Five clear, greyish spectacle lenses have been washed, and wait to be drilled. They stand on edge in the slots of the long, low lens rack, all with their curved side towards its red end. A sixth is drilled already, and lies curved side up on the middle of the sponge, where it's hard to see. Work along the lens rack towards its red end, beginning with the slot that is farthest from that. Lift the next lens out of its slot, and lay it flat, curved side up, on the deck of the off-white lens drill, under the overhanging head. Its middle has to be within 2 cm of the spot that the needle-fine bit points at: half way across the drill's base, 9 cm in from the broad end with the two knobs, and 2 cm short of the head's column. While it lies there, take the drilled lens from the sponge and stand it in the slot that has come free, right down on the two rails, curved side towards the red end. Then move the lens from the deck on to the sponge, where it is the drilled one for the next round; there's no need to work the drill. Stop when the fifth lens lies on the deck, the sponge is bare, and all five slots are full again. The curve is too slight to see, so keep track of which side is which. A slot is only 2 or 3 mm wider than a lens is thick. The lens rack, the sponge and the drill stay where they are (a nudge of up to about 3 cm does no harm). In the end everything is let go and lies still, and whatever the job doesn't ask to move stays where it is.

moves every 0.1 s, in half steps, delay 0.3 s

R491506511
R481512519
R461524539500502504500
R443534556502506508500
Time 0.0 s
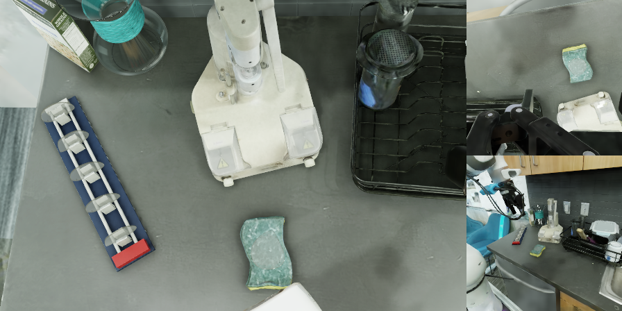C571 R497643255513598517404509525090e490588124

R447530549501506510500
R441534555499512516500
R434532558498516522500
R426532567499518528500
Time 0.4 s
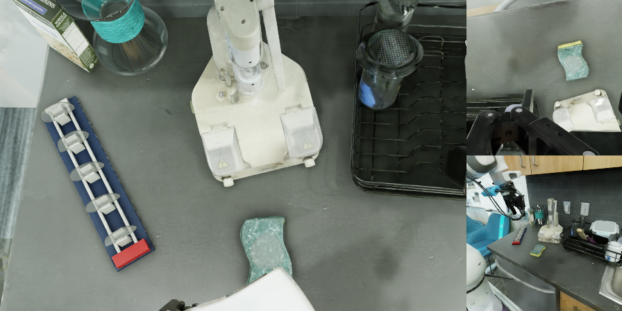C571 R492647260513597518404508525090e489586127

R420532572497522531500
R418532576495524534500
R423530572494524532500
R425530573493526533500
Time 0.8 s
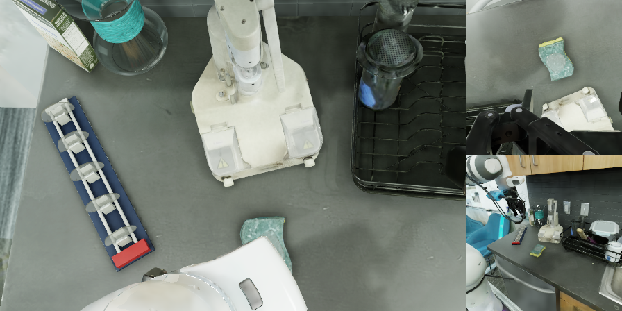C571 R484653267504598518405498532090e490580136

R422530573492528535500
R430524564492526531500
R429524566491528532500
R427526570490530534500
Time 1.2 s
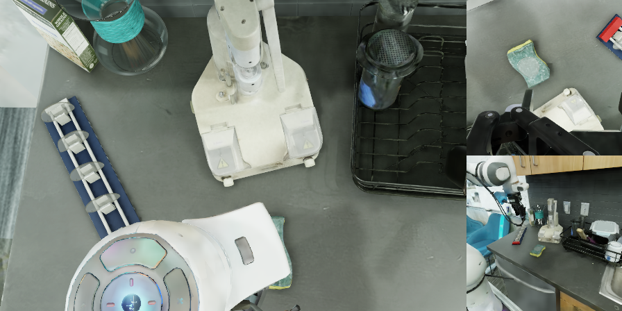C571 R475658276490598516411484543090e491575147

R436520559493526529500
R434522562491528530500
R429524566491532532500
R440516557492528528500
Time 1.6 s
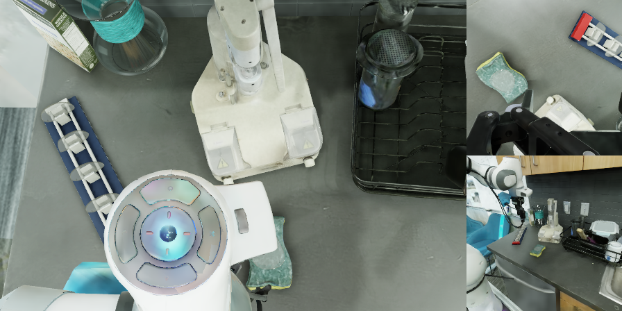C571 R466663284478597514421474555090e492571159

R438520560492530528500
R435524565489534531500
R444516554491528525500
R441520559490532527500
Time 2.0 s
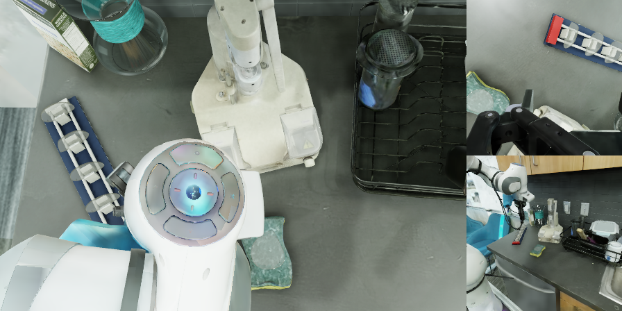C571 R459668291467593514433467566090e492570169

R435522565491536530500
R427524572488542533500
R424530575487544535500
R424532577486546534500
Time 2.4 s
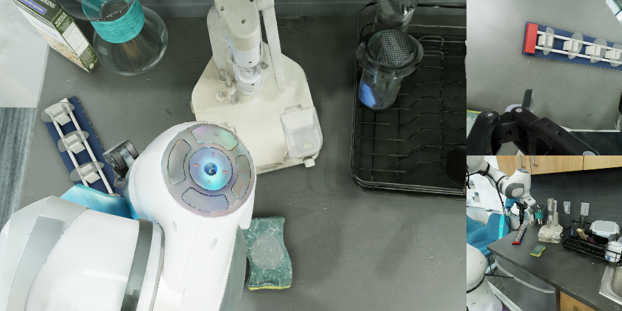C571 R452671298457589515449462577090e493570178

R426532578486548534500
R427532577487550532500
R427530577487550532500
R429528573486550529500
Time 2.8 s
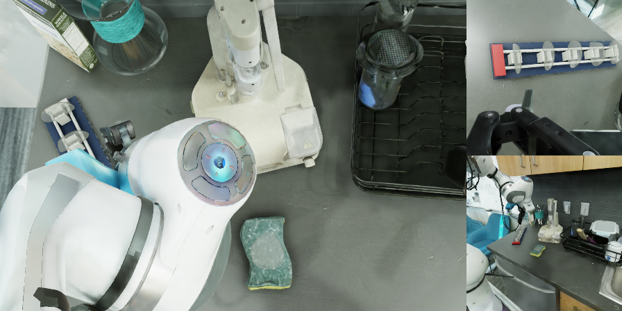C571 R442677307448583521473461588090e492571189

R431526574486550529500
R434526574487552527500
R434526574487552527500
R436528570487552527500
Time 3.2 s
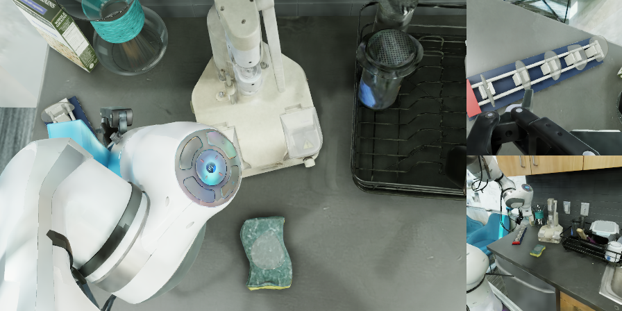C571 R433682316442576529501465594090e490574199

R436528570488552526500
R439528570487554525500
R440528571487554525500
R441528569488556523500
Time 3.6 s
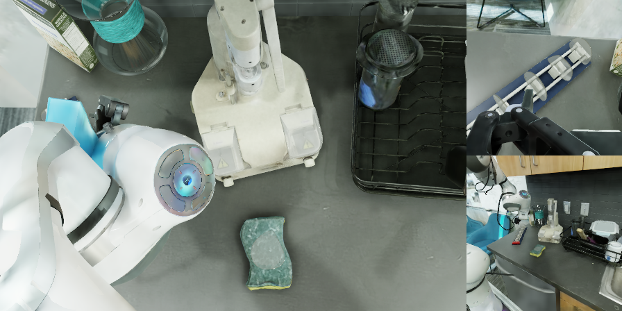C571 R425687324442571539528472592090e487577209

R443528570488556523500
R444528569487556520500
R444528569488554519500
R443530570489554517500
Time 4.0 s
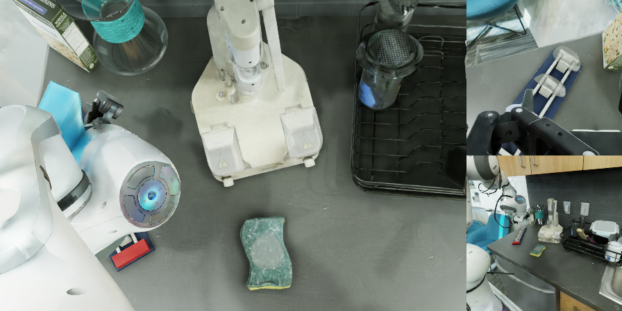C571 R417691332447568550554482582089e483583218

R442532572492552516500
R459524560496536509500
R463524557498528506500
R469520552498522503500
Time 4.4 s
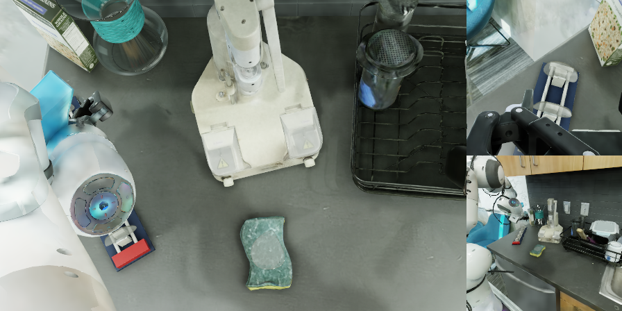C571 R410695339455567558576495565089e476591226

R476514549500520504500
R478512545500518504500
R480512539500514504500
R481510530499512502500
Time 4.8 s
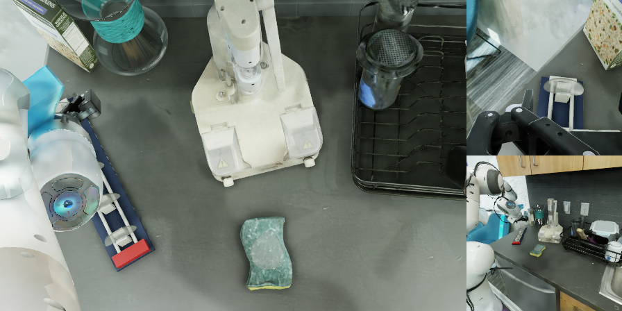C571 R404699344460567562583498556089e468598230

R483508527499512502500
R486504522499510502500
R488506516499508502500
R490508512499506502500
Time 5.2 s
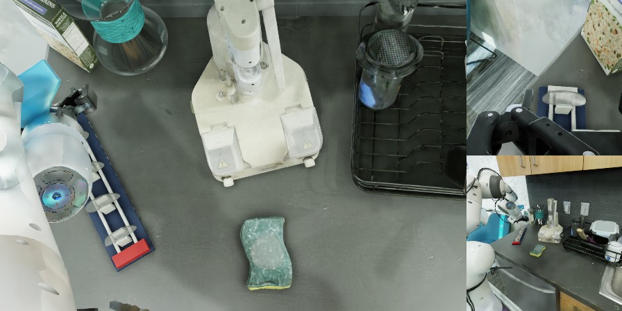C571 R402702348462567563585498553089e465603232

R491512511501506503500
R494508510501506503500
R492504509501506503500e486512500
R490498508500504504500
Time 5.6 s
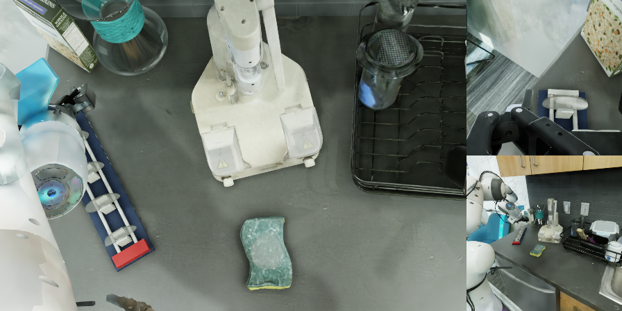C571 R401704349463568564585498552089e463605233

R494494510
R497492512
R498494511
R497496508
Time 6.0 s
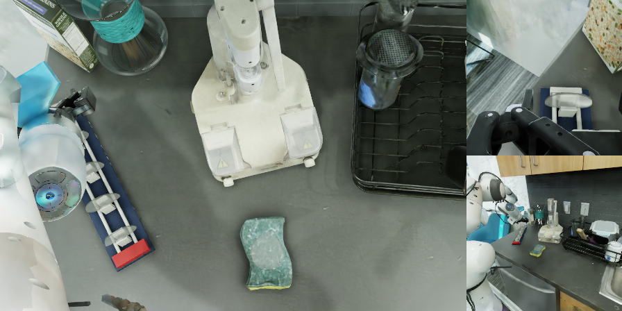C571 R401705349463568564586500550089e462606233

R500500504
hold
hold
hold
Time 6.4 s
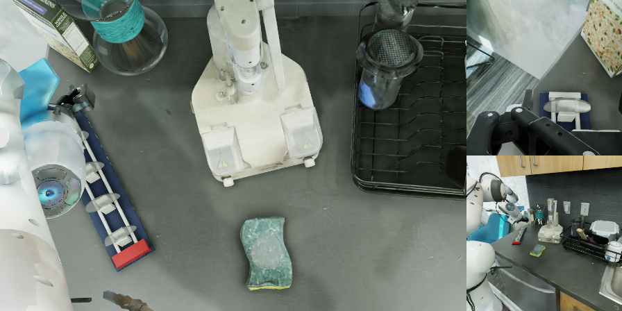C571 R401704350463567564587500550089e462606234

hold
hold
hold
hold
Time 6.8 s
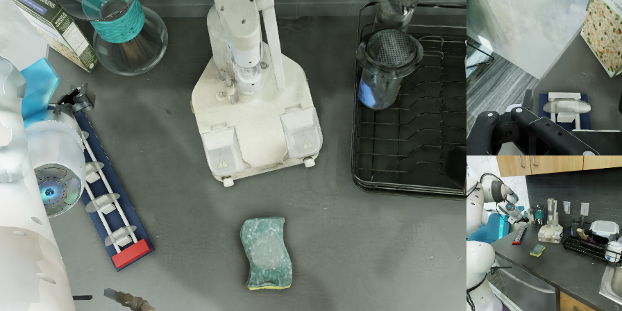C571 R400704350463567564587500550089e462607234

R502508497
R503520492
R504530491
R501536491
R498536492
R498526492
R499520494
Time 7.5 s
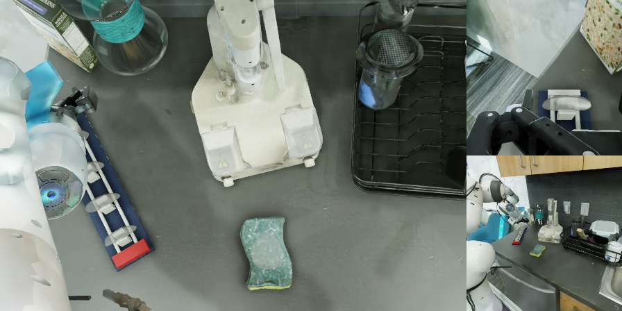C571 R401707350464567564587500549089e461608234

R502516497
R502516497
R502512497
R502514497
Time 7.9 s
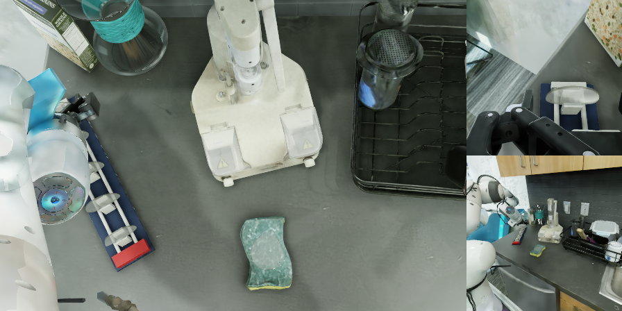C571 R400711349464568564587500549089e458609233

R500514496
R501510498
R501508498
R501504498
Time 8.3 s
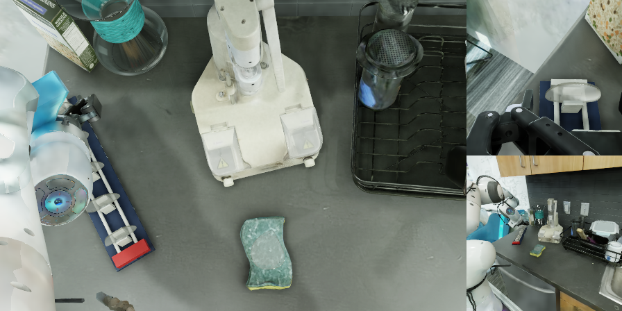C571 R401713349464568564587500549089e457610233

hold
hold
hold
R500500496
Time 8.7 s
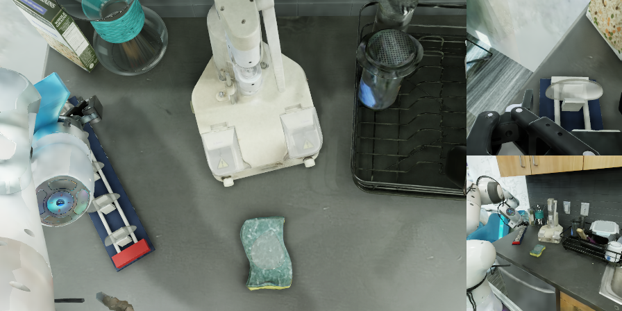C571 R401714349464568564587500549089e457610233

R502502494
R502500494
R502498497
R502496497
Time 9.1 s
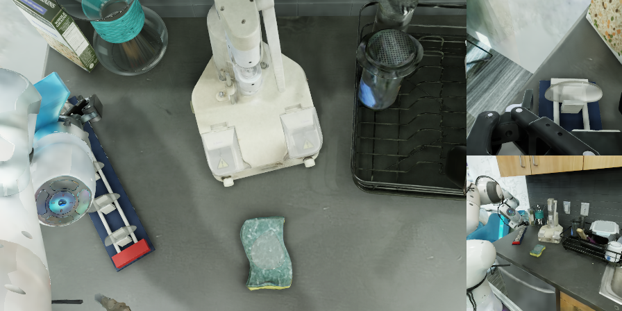C571 R401714350463567565586499550089e456610233

R501494498
R501494498
R501494498
R501494498
R501496498
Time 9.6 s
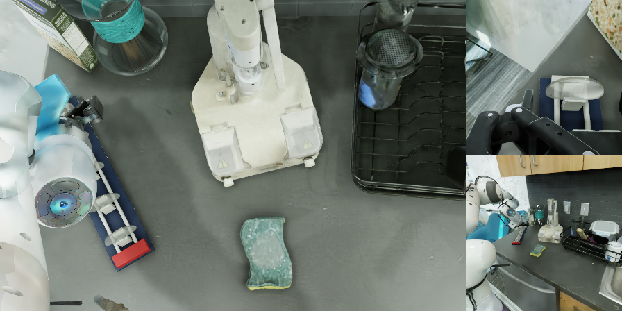C571 R401715349463567564586499550089e456610233

hold
hold
hold
hold
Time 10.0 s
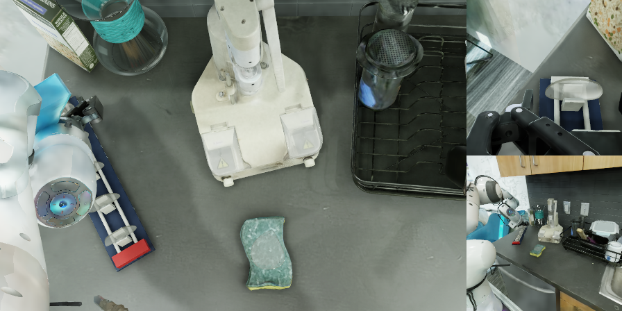C571 R401714349463567564587500550089e456610232

hold
R500500500500500500465
R500500500500500500465
R500500500500500500460
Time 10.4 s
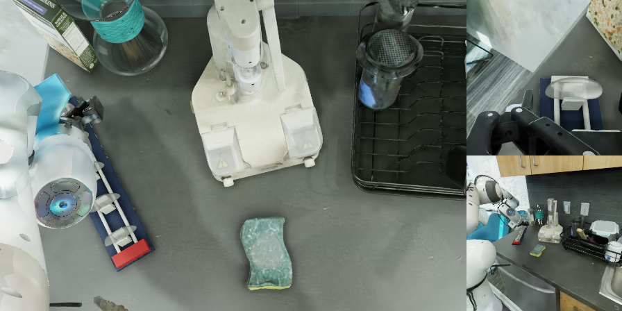C571 R401714349463567564587500550089e456610232

R500500500500500500460
R500500500500500500460
R500500500500500500460
R500486500500500500460
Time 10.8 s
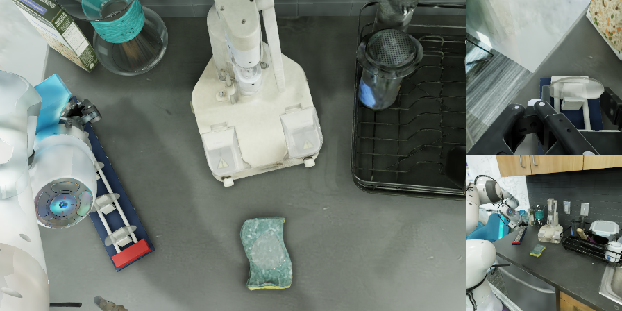C571 R401714349463567564587500550057e456610232

R500472500
R503442499502496497490
R508418498503492495490
R528416494509480489490
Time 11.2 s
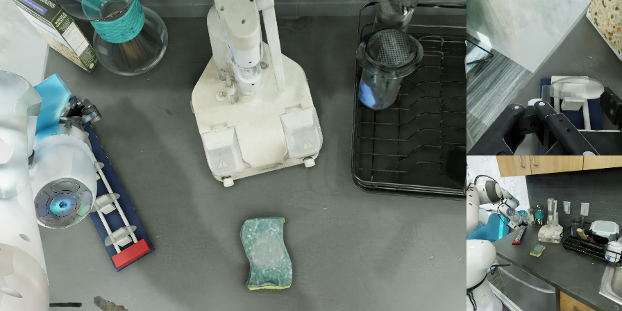C571 R401713349463567564587500550057e457608232

R547424490514468485490
R559446486518460479490
R555464481521452475490
R547476478522450474490
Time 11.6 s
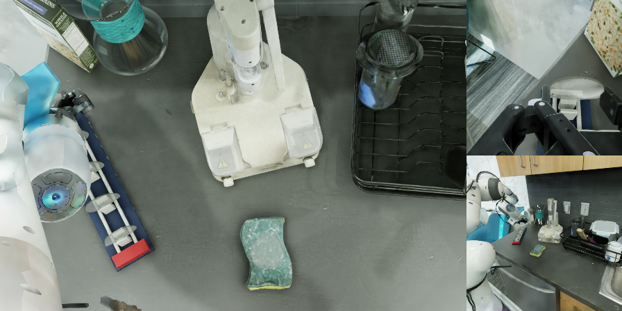C571 R402702350461566564583496555057e463603232

R541478477523450472490
R538478477526450471490
R537474479526450471490
R540472483528452471490
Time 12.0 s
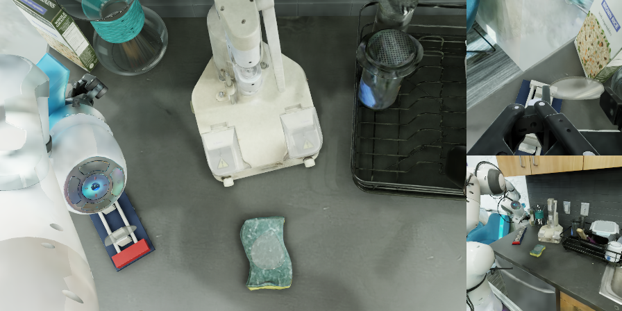C571 R411697349454564562568481571057e471596229

R545472486528454471490
R548472488531454470490
R548472488531454470490
R550472489531454470490
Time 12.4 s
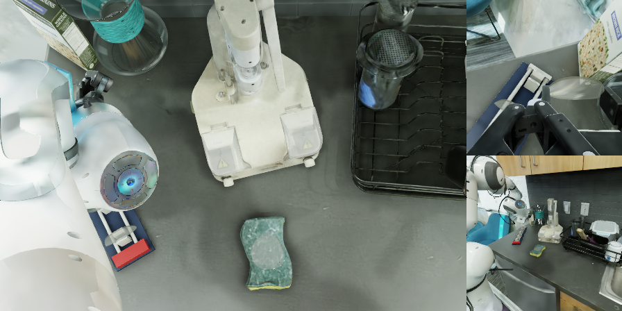C571 R416694346448563558547464581057e476591226

R550470489532456468490
R550470489532456468490
R549470491533456467490
R551472490533458467490
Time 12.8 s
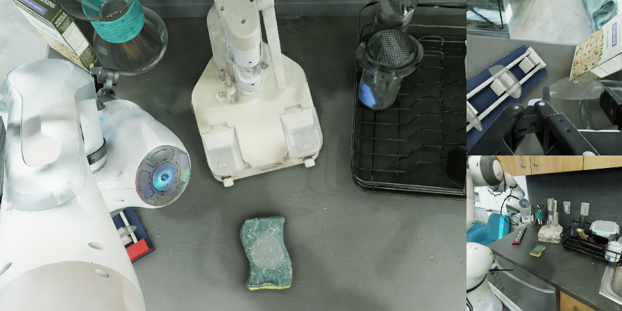C571 R423691344445562555524448582057e480587222

R553472491533458467490
R553474491534458465490
R555474492534460465490
R556476491534460465490
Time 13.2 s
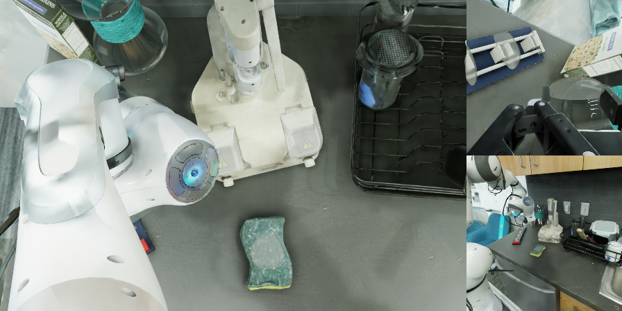C571 R430688342443563553499435576057e483583219

R556478491534460462490
R559480490534462462490
R560480491534462462490
R560482491535462461490
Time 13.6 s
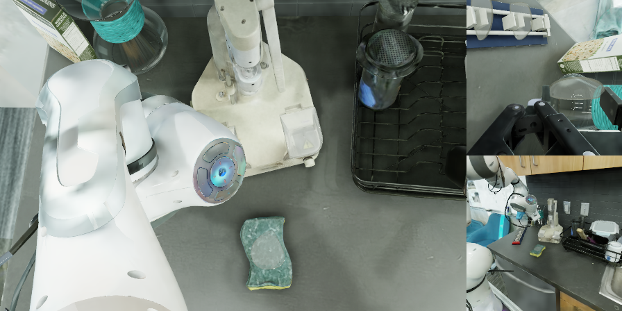C571 R438686341444564553475426563057e486581215

R562482492535462461490
R564484493535464461490
R564486493535464461490
R566490493534466458490
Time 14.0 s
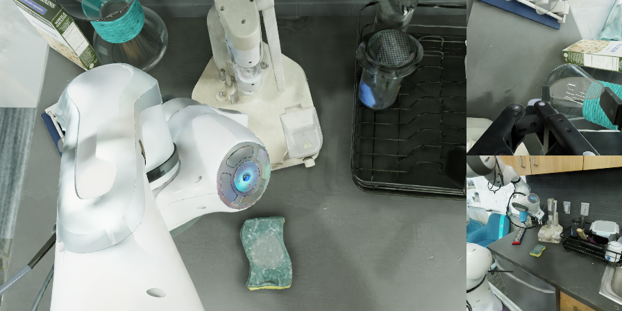C571 R446685339447566553452425545057e488579212

R568492494534466458490
R568494494534468455490
R571496496532470454490
R571498496532472454490
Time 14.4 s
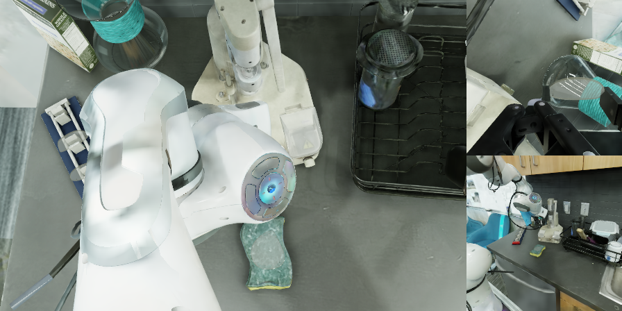C571 R455685337450567555433430524057e490577209

R571500496530474453490
R573502497531476451490
R575502498530476450490
R577504499528476449490
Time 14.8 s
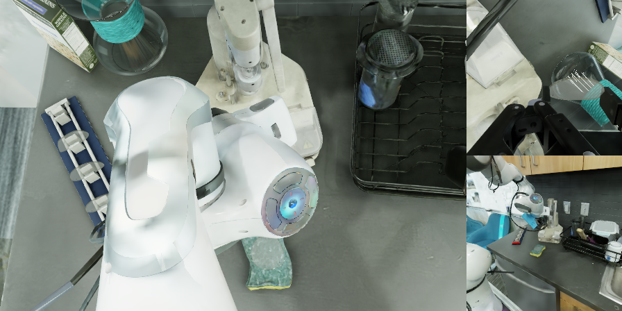C571 R465687335456570557417444504057e491576207

R578504500525478450490
R579506503522478447490
R581508504519480448490
R558502506515486462490
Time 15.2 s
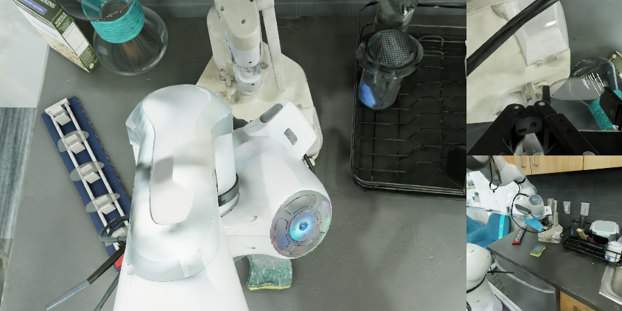C571 R476690333466572561407466488057e492576206

R552506515512488467490
R547508519508490472490
R547510523507492474490
R535514530507494478490
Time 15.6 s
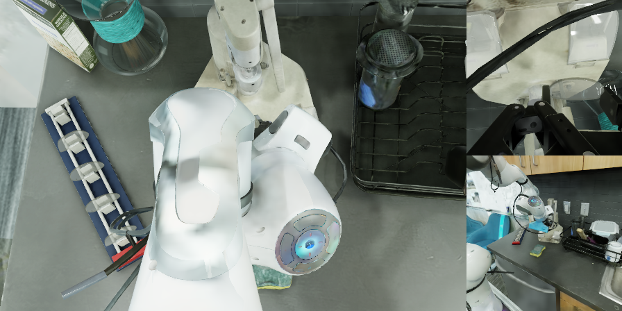C571 R485692331475573563404485478057e492576207

R525516540505496482490
R516516546505498484490
R513512551504498486490
R510512554503500488490
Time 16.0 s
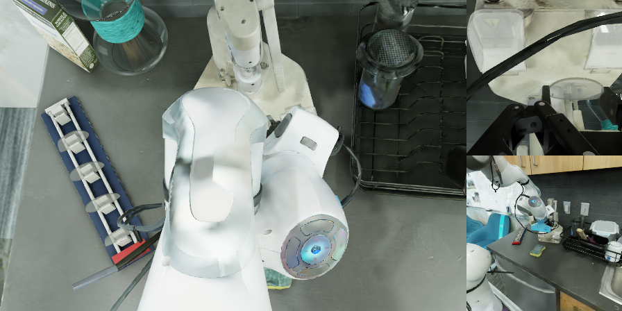C571 R489693331478574563404493474057e493576208

R509510553503500488490
R507510552505500489490
R506508547504500491490
R506506539504500491490
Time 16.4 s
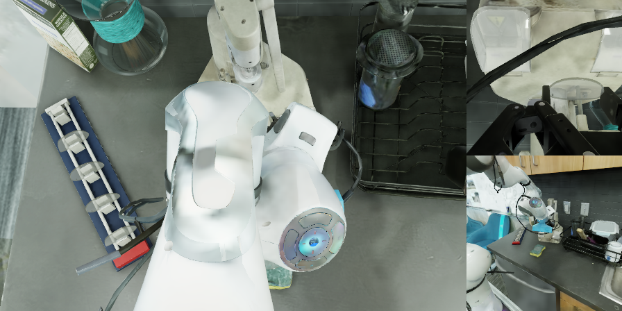C571 R489694334479575563404495474057e492577210

R506504535504500491490
R506500532504500491490
R507500530504500491490
R507500530504500491490
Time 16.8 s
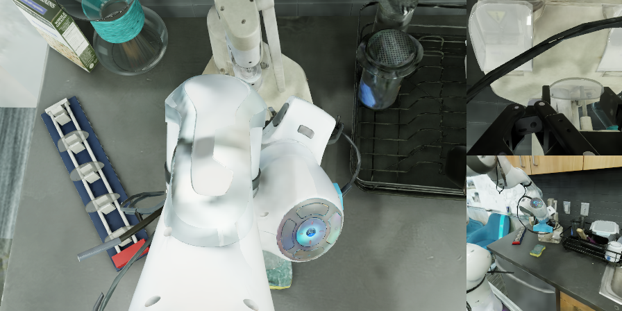C571 R489695336479575563404496474057e492579212

R503500528503500492490
R501502520
R500504512
hold
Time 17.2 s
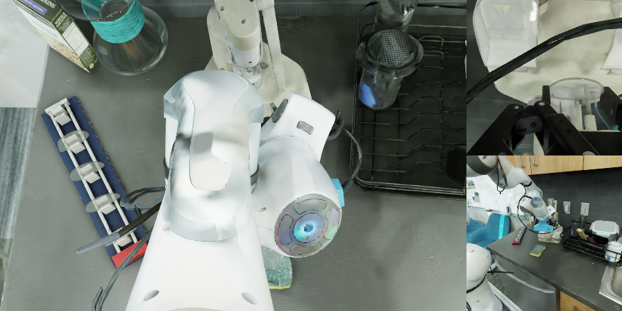C571 R490695338482574564404499474057e491579214

hold
R500494496
R500494496
R500494496
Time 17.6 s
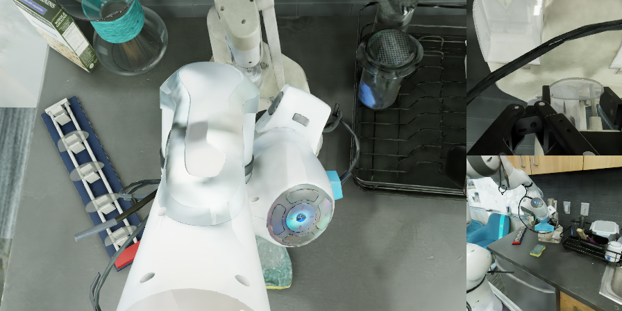C571 R490696340483575564403500474057e491581216

R500494496
R500494496
R500494496
R500494496
R500494496
R500496496
R499498494
R500500493
R500502493
R499502494
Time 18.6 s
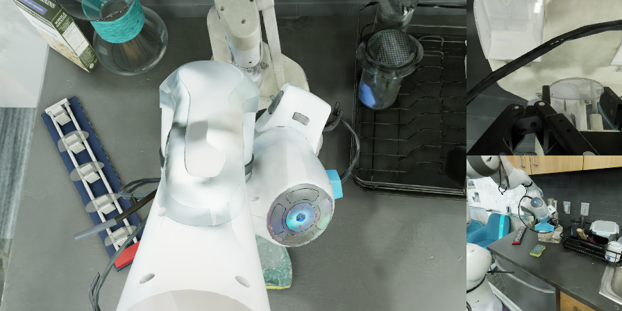C571 R490695341483574565403500474057e491580216

hold
hold
hold
hold
